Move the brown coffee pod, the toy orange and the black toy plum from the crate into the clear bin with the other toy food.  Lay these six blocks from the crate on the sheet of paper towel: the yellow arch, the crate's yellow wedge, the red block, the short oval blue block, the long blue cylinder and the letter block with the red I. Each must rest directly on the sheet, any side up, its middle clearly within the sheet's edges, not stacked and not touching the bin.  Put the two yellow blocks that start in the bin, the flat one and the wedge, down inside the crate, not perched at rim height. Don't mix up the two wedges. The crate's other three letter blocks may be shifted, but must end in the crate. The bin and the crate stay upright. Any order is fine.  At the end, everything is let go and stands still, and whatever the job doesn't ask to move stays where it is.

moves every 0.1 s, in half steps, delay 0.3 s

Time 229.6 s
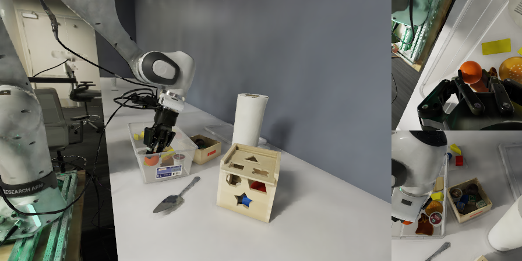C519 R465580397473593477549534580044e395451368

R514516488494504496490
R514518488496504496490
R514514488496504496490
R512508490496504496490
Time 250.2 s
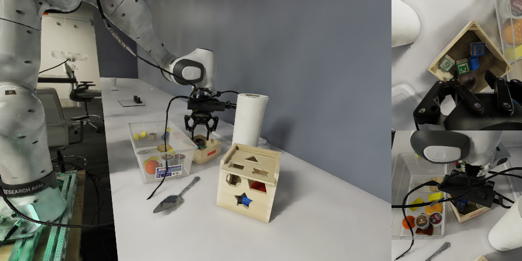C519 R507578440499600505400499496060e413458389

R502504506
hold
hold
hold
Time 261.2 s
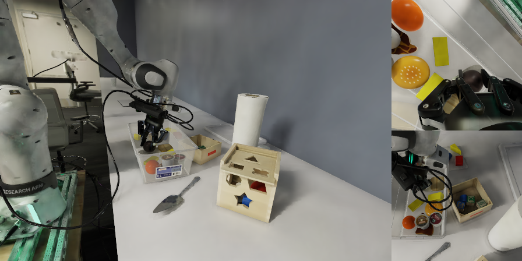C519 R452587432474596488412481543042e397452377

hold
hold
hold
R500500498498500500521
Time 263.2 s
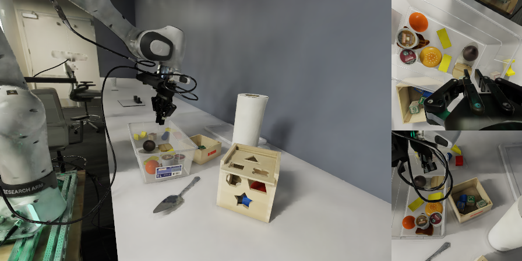C519 R466560439483599501429487569014e391450369

R602496513488542490500
R600502513490538490500
R602512513490540488500
R606520513492542488500
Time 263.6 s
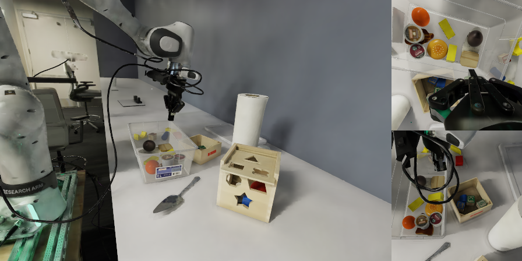C519 R477558441487599502442491581000e395451373

R598520513492540488500
R598532511492540488500
R596540511492542488500
R588542509492540488500
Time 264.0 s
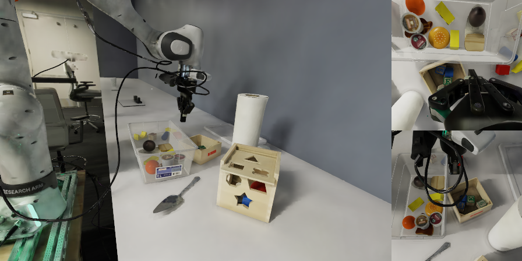C519 R489560444492600502457495590000e402453379

R576550505492530490500
R562552503492520494500
R552550499494512496500
R546542499494510496500
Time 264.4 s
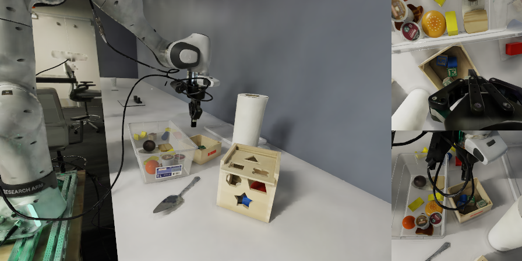C519 R500567447498600502474497597000e409456386

R540532496496508496500
R530524496496508498500
R524518496496506498500
R520514496498506498500
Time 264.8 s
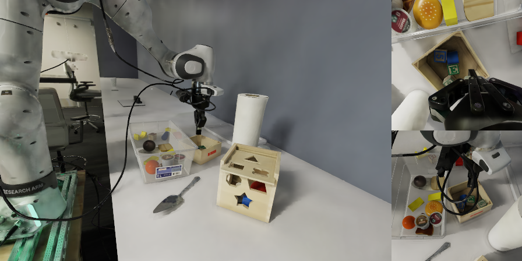C519 R506575448499600501478499598000e414459390

R518512496498506498500
R516512496498506498500
R514512496498506498500
R514510496498506498500
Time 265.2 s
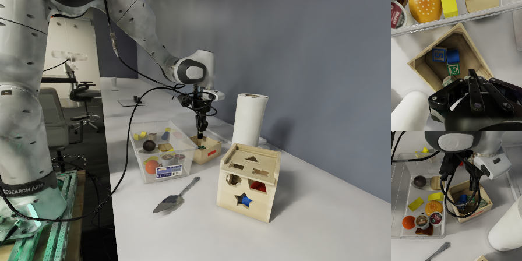C519 R507579448500600500479500598000e417461392

R512506494498506498500
R510500494498506500500
R510496494498506500500
R510494494500506500500
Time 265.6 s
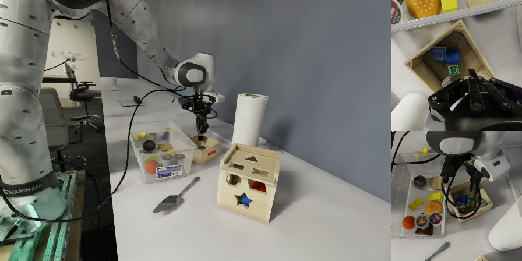C519 R508582448500600500479500598000e418461393

R510494494500506500500
R510494496
R506496498
hold
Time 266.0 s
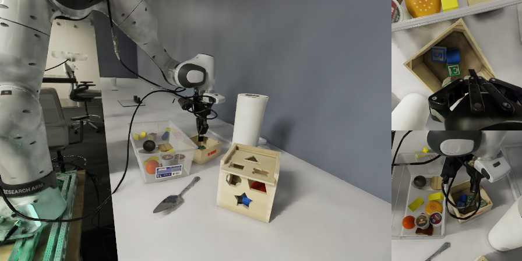C519 R508582448500600500479500598000e418462393

hold
hold
hold
hold
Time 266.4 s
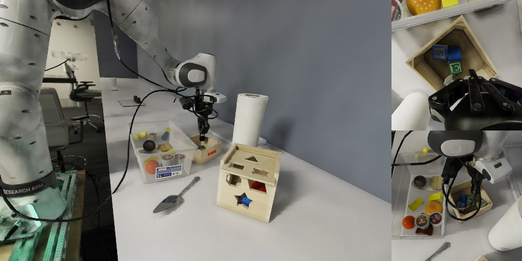C519 R510582447501600500481500598000e418462393

hold
hold
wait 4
R496504498500488500500
R492508498500478500500
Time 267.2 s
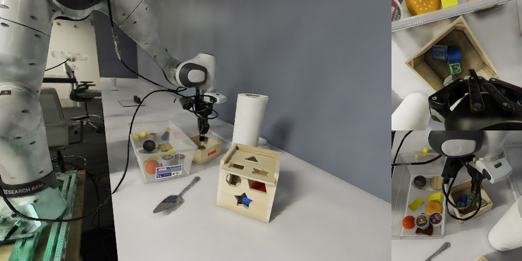C519 R509582447500600500481500598000e418462393

R494508496500478500500
R492512492498472498500
R490514488498466498500
R490512488500470498500
R494514488500478498500
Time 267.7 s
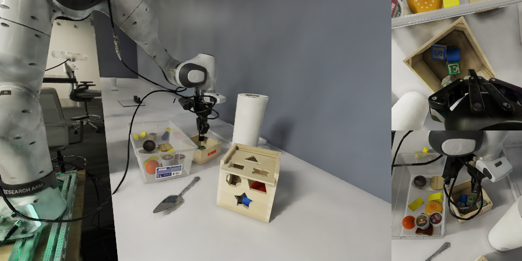C519 R508582448500600500475500597000e418462394

R498518490500486496500
R500518490500490496500
R502522492500492496500
R504524494502492494500
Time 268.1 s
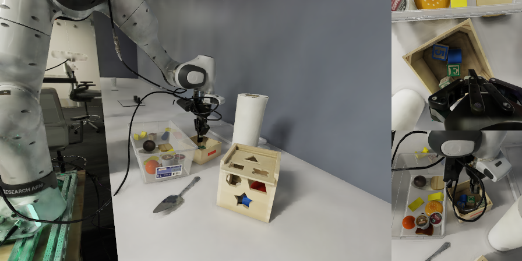C519 R507584448499600499466500594000e419462394

R506522494502492494500
R506522494502492494500
R506522494502492494500
R506520490502492494514
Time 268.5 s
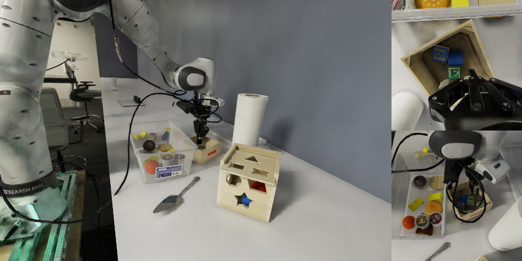C519 R507586447498600498465501594000e419463394

R506516486502492494506
R506512482502492494510
R508508482502494494500
R508506480502494494511
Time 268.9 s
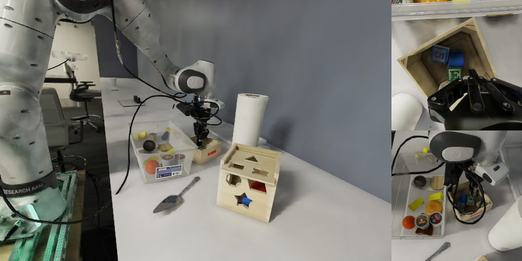C519 R507588447498600498465501594007e420463395

R508504480504492494506
R508504480504492494511
R506504480502492494507
R504504480502494494511
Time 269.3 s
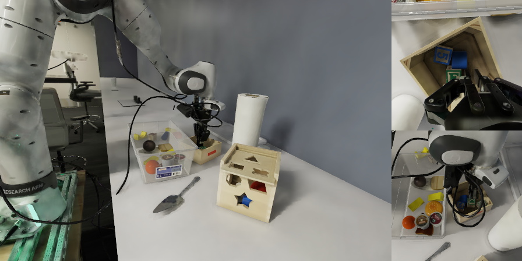C519 R507589445498600498465501594018e421463395

R504502480502494494506
R506502480504494494511
R506502478504492494506
R504502480504492494506
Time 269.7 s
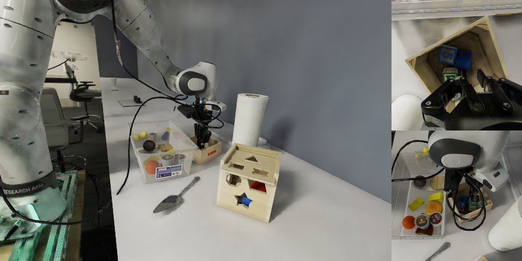C519 R508590443498600498465501594031e421463394

R502500486502494494500
R500500490502494494500
R500498492504494494500
R500498492504494494500
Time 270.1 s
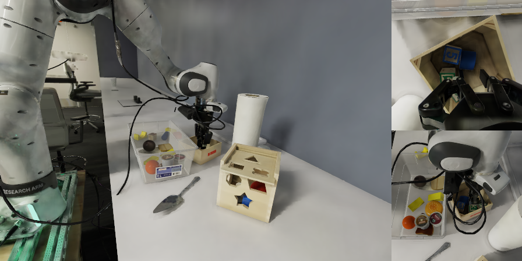C519 R509590442498600498465501593039e421463394

R500498492504494494500
R498498492502494494500
R496496492
R496494494
